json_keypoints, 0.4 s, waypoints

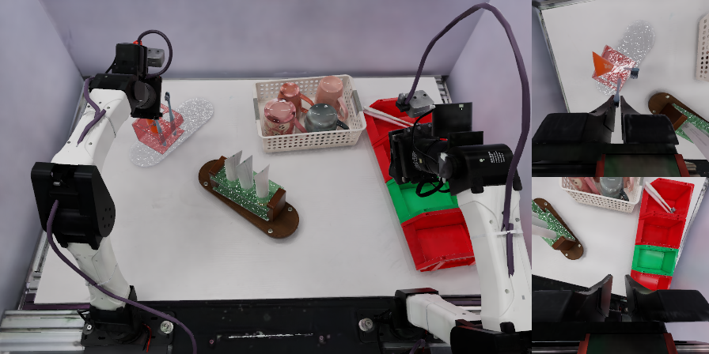R 252 -272 270, 63 17 -76, 26 -97 0, 24. L 479 276 175, 61 1 -79, -7 -100 -7, 11. Camera -173 2 946, 52 -1 -86, -1 -100 0
{"right": {"points": [176.7, -291.8, 361.3, 246.3, -250.7, 269.9, 257.7, -293.0, 270.0]}, "left": {"points": [405.9, 274.7, 270.0, 478.4, 260.9, 174.2, 480.4, 291.6, 176.3]}}

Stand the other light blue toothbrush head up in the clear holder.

{"right": {"points": [176.6, -291.8, 361.2, 246.2, -251.1, 269.8, 257.4, -292.7, 269.9]}, "left": {"points": [406.5, 274.7, 269.6, 478.1, 245.3, 172.8, 482.3, 307.5, 177.1]}}
